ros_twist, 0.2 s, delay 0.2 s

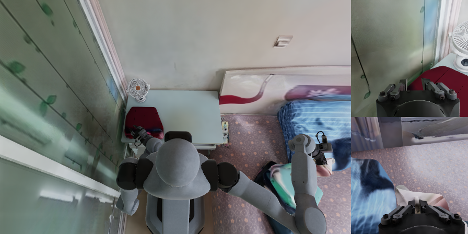R 119 -839 508, -16 -77 -62, -98 19 1, 10. L 385 321 364, 63 63 -45, 71 -70 0, 31. Camera -171 6 1540, 48 1 -88, 2 -100 0

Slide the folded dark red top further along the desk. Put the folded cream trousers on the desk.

right_twist: {linear: {x: -0.004, y: 0.002, z: -0.001}, angular: {x: 0.00, y: 0.00, z: 0.00}}
right_gripper: {position: 0.000}
left_twist: {linear: {x: 0.000, y: 0.000, z: 0.000}, angular: {x: 0.00, y: 0.00, z: 0.00}}
left_gripper: {position: 0.032}
